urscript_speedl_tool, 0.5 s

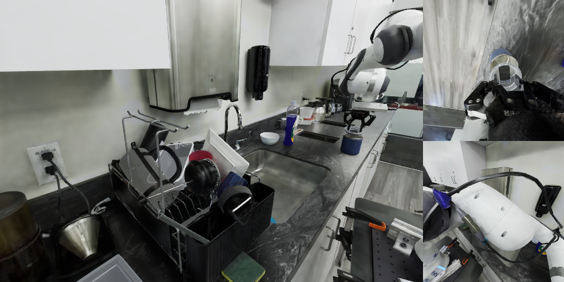R 774 330 1057, 5 98 18, -91 -3 42, 52. Camera 464, 0 35 94, 100 0 0

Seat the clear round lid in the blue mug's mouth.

speedl(in_tool([0.000, 0.001, 0.000, -0.01, 0.00, 0.00]), a=5)
rq_move(52)
